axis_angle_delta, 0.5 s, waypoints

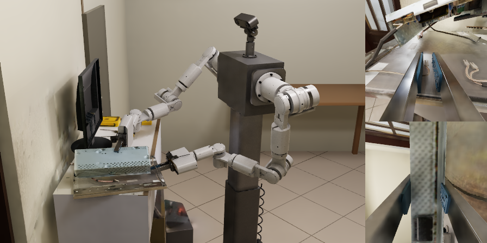R 641 63 94, 46 86 -24, -2 -26 -97, 30. L 508 139 28, 98 2 -18, 2 -100 0, 13. Base. Camera 904 1736 849, -30 -89 -34, -95 32 0

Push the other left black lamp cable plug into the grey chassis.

right position: 0.0 0.0 0.0; rotation: 0.59 0.77 0.24 0.1; gripper: 0.0
left position: 0.0 0.0 -0.3; rotation: 0.87 -0.47 0.11 0.1; gripper: 1.3
base: 0.0 0.0 0.0
